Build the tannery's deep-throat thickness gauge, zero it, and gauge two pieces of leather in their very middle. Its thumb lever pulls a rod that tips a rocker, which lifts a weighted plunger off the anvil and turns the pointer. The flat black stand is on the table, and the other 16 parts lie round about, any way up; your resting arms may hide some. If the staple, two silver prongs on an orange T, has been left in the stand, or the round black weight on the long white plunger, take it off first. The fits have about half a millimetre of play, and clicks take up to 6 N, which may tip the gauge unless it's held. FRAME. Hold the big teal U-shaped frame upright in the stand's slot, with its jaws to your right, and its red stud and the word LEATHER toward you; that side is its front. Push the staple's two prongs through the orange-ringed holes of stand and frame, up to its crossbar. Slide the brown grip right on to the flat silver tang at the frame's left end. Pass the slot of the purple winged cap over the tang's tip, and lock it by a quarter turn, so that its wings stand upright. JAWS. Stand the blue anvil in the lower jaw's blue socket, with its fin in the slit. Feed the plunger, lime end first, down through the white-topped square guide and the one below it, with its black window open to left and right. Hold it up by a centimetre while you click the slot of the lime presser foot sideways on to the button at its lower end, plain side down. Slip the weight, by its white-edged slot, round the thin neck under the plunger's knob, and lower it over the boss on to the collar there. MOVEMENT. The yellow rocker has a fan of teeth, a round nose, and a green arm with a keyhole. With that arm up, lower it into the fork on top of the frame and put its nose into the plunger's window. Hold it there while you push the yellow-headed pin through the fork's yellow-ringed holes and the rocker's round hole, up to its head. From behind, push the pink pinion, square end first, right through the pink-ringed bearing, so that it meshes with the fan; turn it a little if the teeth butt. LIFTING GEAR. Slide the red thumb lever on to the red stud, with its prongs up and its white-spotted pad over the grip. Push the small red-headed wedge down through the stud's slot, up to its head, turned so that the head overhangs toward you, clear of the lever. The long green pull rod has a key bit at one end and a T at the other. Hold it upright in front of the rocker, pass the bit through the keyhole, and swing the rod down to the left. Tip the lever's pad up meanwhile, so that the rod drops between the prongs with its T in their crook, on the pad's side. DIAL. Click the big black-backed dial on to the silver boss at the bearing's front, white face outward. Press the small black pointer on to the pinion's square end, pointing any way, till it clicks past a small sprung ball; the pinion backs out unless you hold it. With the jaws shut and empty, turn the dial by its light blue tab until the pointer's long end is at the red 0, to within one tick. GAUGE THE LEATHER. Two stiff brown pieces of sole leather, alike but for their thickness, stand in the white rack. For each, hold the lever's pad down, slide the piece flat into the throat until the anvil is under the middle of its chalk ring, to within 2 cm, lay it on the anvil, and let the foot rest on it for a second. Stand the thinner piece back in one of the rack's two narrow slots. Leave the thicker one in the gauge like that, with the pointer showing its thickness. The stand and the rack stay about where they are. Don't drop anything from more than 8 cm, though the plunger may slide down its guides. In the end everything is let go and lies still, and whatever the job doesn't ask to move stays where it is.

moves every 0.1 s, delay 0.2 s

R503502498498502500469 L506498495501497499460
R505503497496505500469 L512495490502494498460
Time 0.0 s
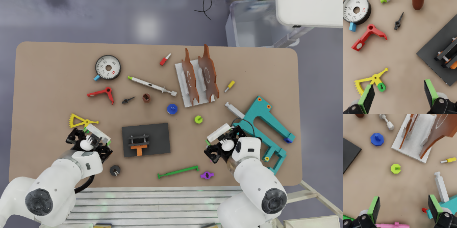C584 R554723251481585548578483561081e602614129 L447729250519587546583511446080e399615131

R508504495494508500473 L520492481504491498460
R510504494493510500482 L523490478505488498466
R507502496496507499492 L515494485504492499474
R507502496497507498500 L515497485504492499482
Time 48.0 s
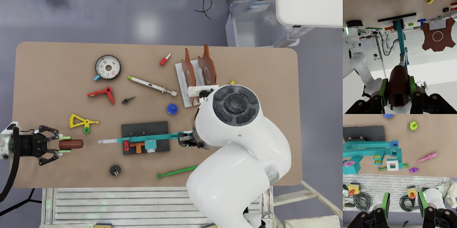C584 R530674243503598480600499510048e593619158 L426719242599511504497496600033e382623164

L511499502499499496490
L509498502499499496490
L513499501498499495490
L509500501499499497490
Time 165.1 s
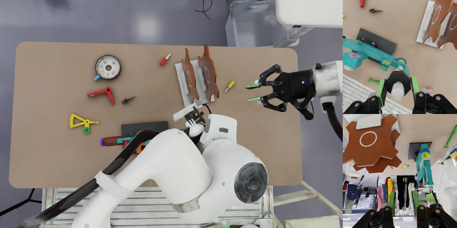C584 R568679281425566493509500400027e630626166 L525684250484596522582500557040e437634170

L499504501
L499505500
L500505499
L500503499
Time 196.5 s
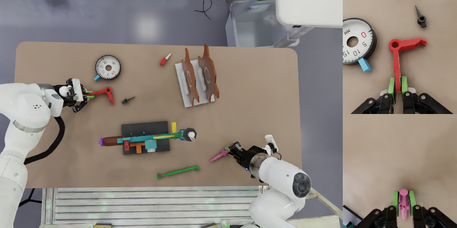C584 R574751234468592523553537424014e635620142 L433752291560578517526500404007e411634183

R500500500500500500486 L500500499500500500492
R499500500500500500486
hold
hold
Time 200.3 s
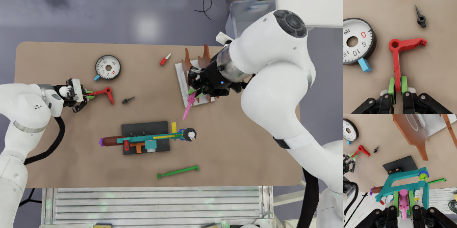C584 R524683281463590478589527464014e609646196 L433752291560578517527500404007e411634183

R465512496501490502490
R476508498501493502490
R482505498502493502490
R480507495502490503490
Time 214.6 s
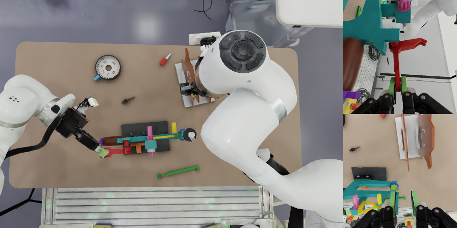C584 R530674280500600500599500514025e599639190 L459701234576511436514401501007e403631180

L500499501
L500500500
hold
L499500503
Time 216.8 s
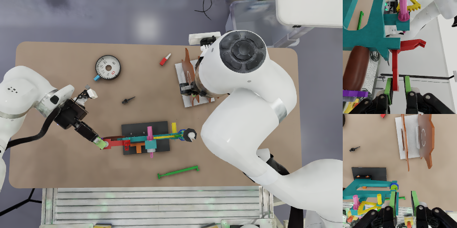C584 R530674280500600500599500514025e599639190 L458701240576510436514401501018e402635185

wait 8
L493499506
L486498512
L483497515502499501500
L486498513503499502500
L492498509506498505500
L494499510509497508500
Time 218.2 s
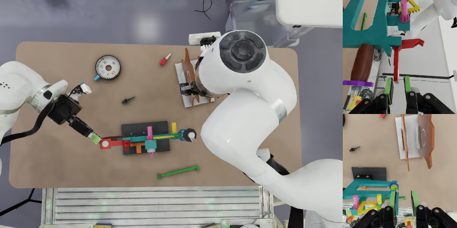C584 R530674280500600500599500514025e599639190 L453700245577513438516401499018e401635186

L493499511512495510511
L492499512514494510511
L492501513514494511508
L493501513514495511500
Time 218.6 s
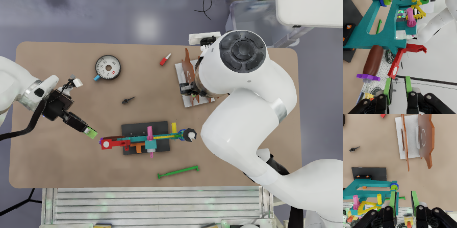C584 R530674280500600500599500514025e599639190 L449700251578533447529406484029e401631180

L495500515514495511500
L494501516514495511500
L493501515514494511500
L494500516514495511500
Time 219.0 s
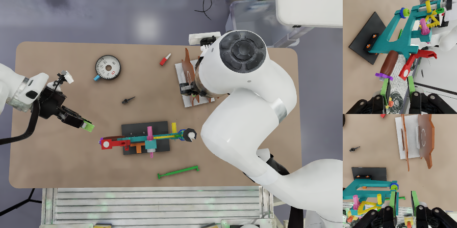C584 R530674280500600500599500514025e599639190 L446700258574556462546417468029e401625171

L494500516514495511500
L493501518514495511500
L493502518514495511500
L494502518514495511500
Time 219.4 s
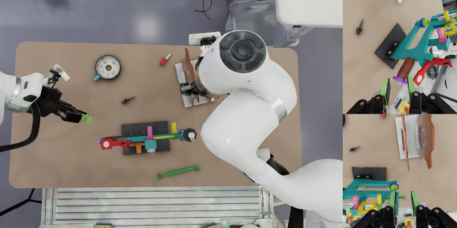C584 R530674280500600500599500514025e599639190 L443700266566573482561434456029e401621162

L496503521514496511500
L496505522515496511500
L497508524515496510500
L499509524515496510500
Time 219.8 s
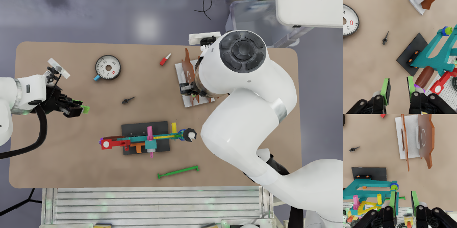C584 R530674280500600500599500514025e599639190 L441701275553585502573456448029e401619157

L501513527515496510500
L503515529516497510500
L506519529515498507500
L507521529514499506500
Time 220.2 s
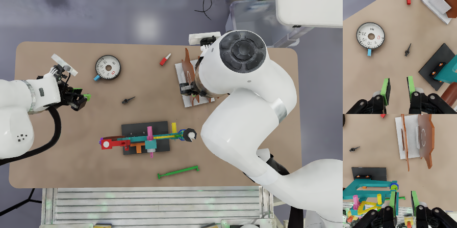C584 R530674280500600500599500514025e599639190 L441704285541588522580476445029e403618156

L507518525511499504500
L510518524509499502500
L511519524509501500500
L511521525509501499500
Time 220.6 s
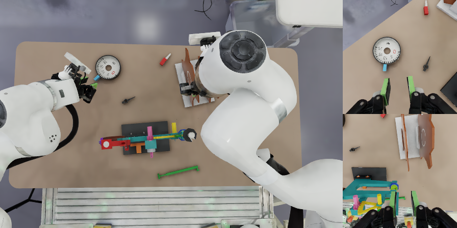C584 R530674280500600500599500514025e599639190 L444713297533585540582495443029e407621162

L508514516505500499500
L506508513504500499500
L505506512503501498500
L506511513503501498500e498508516
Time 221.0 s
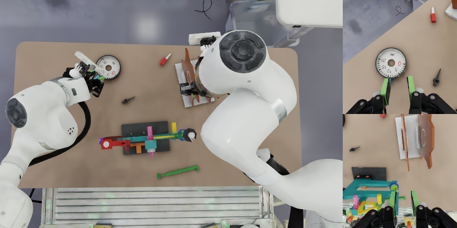C584 R530674280500600500599500514025e599639190 L447719304534581548582499442029e410625169

L506511512503500498500e498508514
L504505509503500499500
L503502504
L504503504
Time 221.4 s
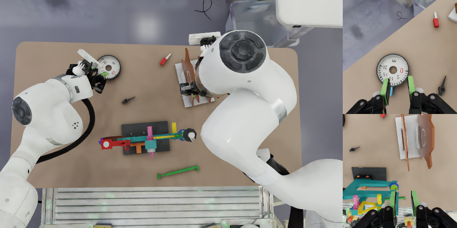C584 R530674280500600500599500514025e599639190 L449723309536578551581500442029e410627173

L502503506501500498500
L503505506
L503505507502500499500
L503504506
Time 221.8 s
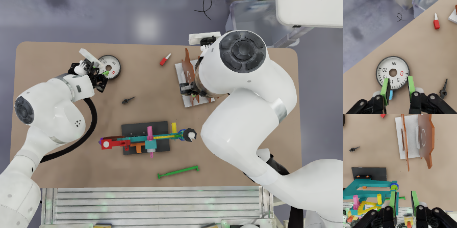C584 R530674280500600500599500514025e599639190 L450725310537577551581500442029e411628175

L502502504
L500501502
hold
hold
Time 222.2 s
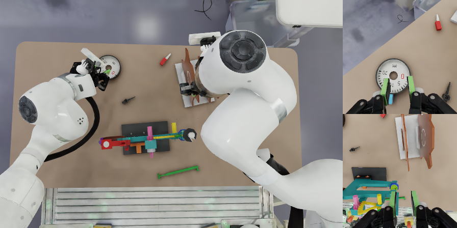C584 R530674280500600500599500514025e599639190 L451726312537577552581501442029e411629176

hold
L502500500e499501501
L505502501e499502503
L510504502499501500500e500504505
L514507504498502501500e502506508
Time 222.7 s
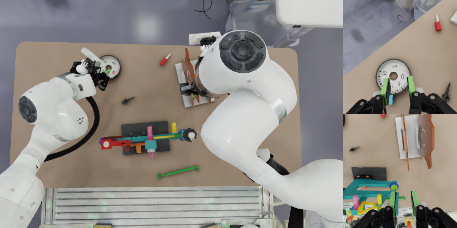C584 R530674280500600500599500514025e599639190 L452726311537577552581500442029e411630177

L518508505498502502500e502508510
L521509504497502502500e501509512
L525511504497503502500e501510513
L527512504497503502500e501512515
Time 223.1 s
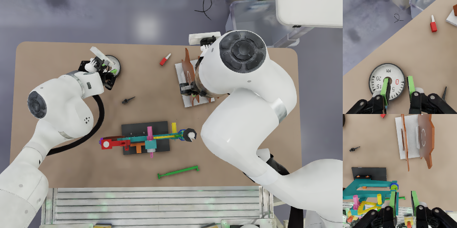C584 R530674280500600500599500514025e599639190 L459729312537579549579500439029e412632181

L529513505498502502500e501514516
L530513504498502502500e500514516
L531512504498502502500e499515517
L531511504e498516517
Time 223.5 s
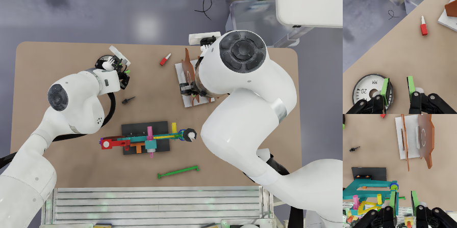C584 R530674280500600500599500514025e599639190 L470734313537582544577500436029e412636185

L530510504499500502500e497517517
L529509504e497517516
L527507504e496518516
L525505505e495518515
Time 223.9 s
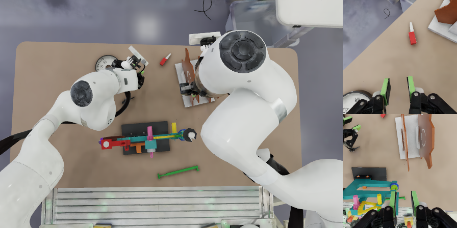C584 R530674280500600500599500514025e599639190 L484739314536583542575501434029e412644193

L523504505501499499500e494518514
L521502507502498498500e495517513
L518501506503497498500e495517512
L515499507503497498500e494516511
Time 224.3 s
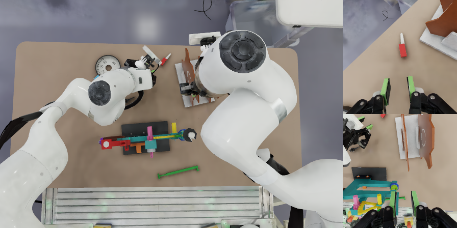C584 R530674280500600500599500514025e599639190 L494741316536582544576500435029e410650198

L513498508503497498500e494515510
L510498508503497497500e495514509
L509497508503497497500e495512508
L506497506502497498500e496510506
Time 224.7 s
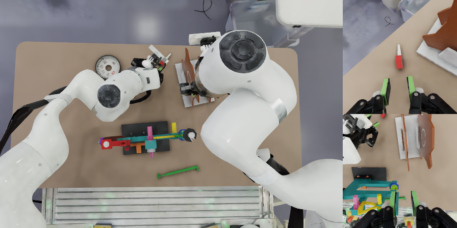C584 R530674280500600500599500514025e599639190 L500740319537579549579501439029e408656202

L504497506502497498500e496509505
L503498505e497506504
L502499503e498504502
Le499502501
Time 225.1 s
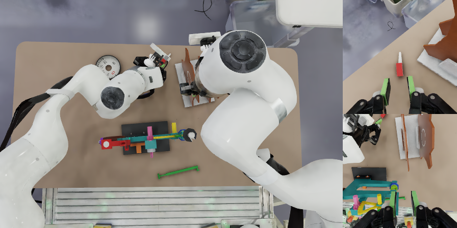C584 R530674280500600500599500514025e599639190 L502739321538576552581500441029e407659204

hold
hold
hold
hold
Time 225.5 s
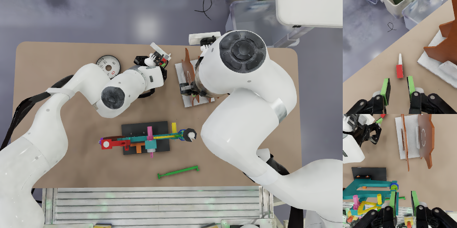C584 R530674280500600500599500514025e599639190 L502739322538576552581500441029e407661205

L502508503
L504516506
L506521508
L507519508
L505513507
L503507505
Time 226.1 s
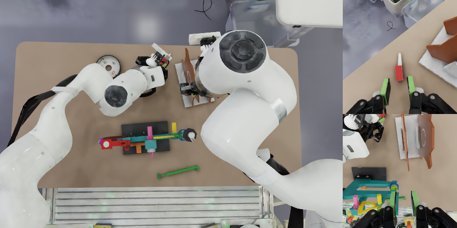C584 R530674280500600500599500514025e599639190 L504746324538577552581500441029e408666207

L502506504
L502507504
L503508505
L504507504
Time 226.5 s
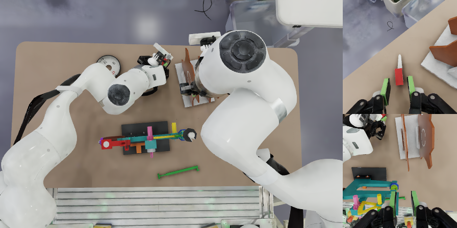C584 R530674280500600500599500514025e599639190 L505749325538577552581500442029e410670208

L503504504
L503505504
L503505505
L502504503
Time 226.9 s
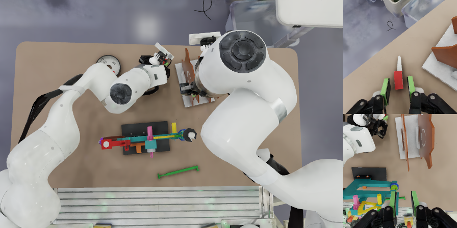C584 R530674280500600500599500514025e599639190 L506752327538577552581500441029e412673209

hold
L500499500500500500471
L500499500500500500471
L500499500500500500473
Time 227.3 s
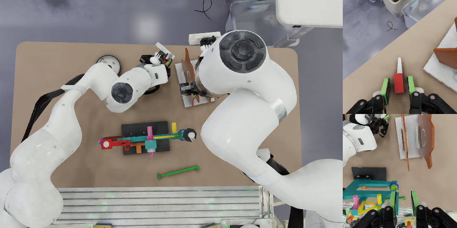C584 R530674280500600500599500514025e599639190 L506753328538576552581500441026e412674209

L500500500500500500482
L500500500500500500486
L500500500500500500486
L500500500500500500486
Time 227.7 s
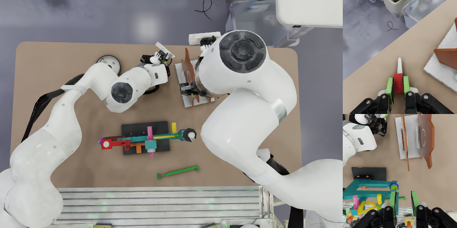C584 R530674280500600500599500514025e600639190 L506753328538576552581500441014e412673209

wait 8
R500498502501501503493 L500491500
R500496504501503505493 L500482500
R501494505501505509495 L501471497498499501490
R500493505501506511500 L500467494495499503490
R500496503501504508500 L501477495496499502490
R501497502501504507500 L501478495497499501490
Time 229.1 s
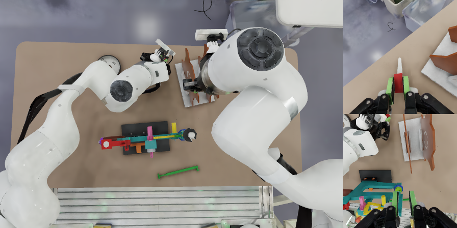C584 R530672283488599502599512508018e604638189 L507743327536578551582500442014e412669208

R497495504501505510500 L501476494496500500490
R501492506501506512500 L501467492495500501490
R504493506501506511500 L500462492495500501490
R498494505501505511500 L502467492495500500490
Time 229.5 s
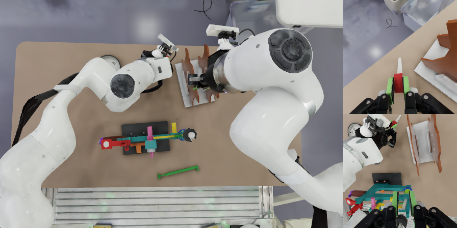C584 R531669285475597505597525501018e612636187 L507731325535581547582497443014e411663205

R497494504501505511500 L502470493494501499490
R500494506501506512500 L501467494495502498490
R501494506501506512500 L502465492495502496490
R500494505501506511500 L502467492495502496490
